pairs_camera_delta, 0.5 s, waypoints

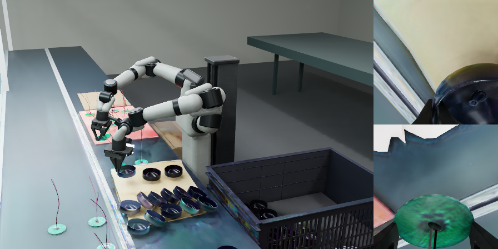R -411 56 2036, -16 92 37, -19 33 -92, 55. L -276 178 1715, -9 93 34, 98 14 -14, 4. Base. Camera 822, 0 -94 -34

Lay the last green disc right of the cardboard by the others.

R: position x=+54 y=+6 z=-19 rotation rx=+0.1 ry=+6.6 rz=+2.2 grip=-11 | L: position x=+0 y=+14 z=+5 rotation rx=-0.3 ry=-0.7 rz=+0.2 grip=-4 | base forward=+0 left=+0 turn_left=+0.0
